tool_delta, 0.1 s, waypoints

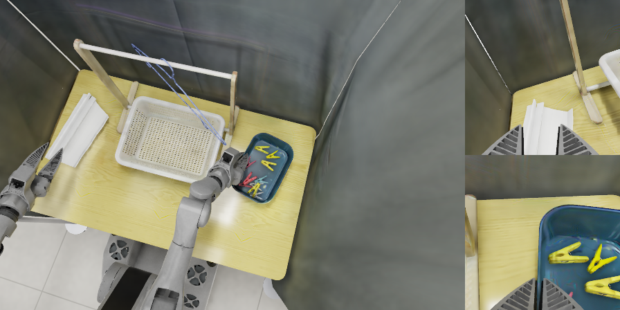R 44 1184 267, 41 74 53, 87 -14 -48, 4. L -567 1003 245, 10 54 84, 90 31 -31, 34. Camera 1247, 0 97 22, 100 0 0

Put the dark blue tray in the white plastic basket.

R515513424510503488496 L500500500500500500501
